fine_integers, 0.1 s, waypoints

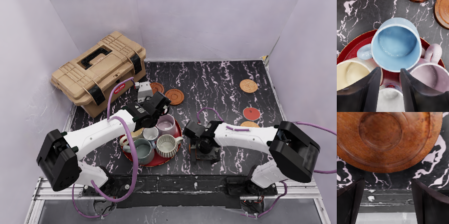R 109 -114 25, 6 -2 -100, -1 -100 2, 69. L 290 134 150, 73 20 -65, 26 -97 0, 28. Camera -126 22 852, 51 2 -86, 0 -100 -3
10899,-11387,2454,31218,-103,887,6851,29026,13400,14976,-27319,-3591,-12566,2770

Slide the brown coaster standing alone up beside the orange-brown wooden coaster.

16825,-10962,1739,31463,-30,1155,6844,29016,13439,14945,-27281,-3506,-12676,2721
